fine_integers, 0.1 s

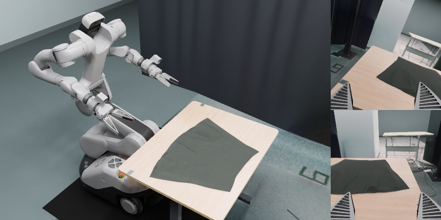R 215 -255 164, 94 1 -35, 0 -100 -2, 119. L 221 245 180, 95 -3 -33, 8 -94 33, 118. Base. Camera 1128 -1345 1227, -43 71 -56, 86 52 0
21470,-25481,16352,-25694,200,-17786,11905,22111,24497,17967,23565,3863,16715,11832,0,0,0

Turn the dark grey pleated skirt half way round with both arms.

21457,-25482,16366,-25684,197,-17803,11904,22111,24494,17968,23559,3859,16727,11832,965,-198,0
